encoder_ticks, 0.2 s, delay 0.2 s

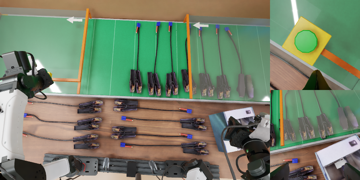R joints -55 47 58 -62 -32 -30, 192 -367 267, 74 -14 -66, -22 -98 -3, 67. L joints 17 91 75 -53 -5 -15, 347 374 164, 32 18 -93, 54 -84 2, 0. Camera 145 3 858, 25 -1 -97, 3 -100 2
1420,2585,2712,1342,1688,1704,67,2245,3087,2901,1449,1991,1881,0

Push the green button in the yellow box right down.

1414,2586,2738,1340,1685,1689,67,2281,3283,3144,1293,1997,1842,0
